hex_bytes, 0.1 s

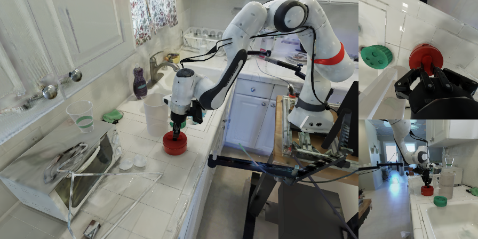R -20 705 753, -13 99 2, -4 2 -100, 27. Camera 780, 0 62 78, 100 0 0

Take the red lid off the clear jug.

80080080080680780BFEF
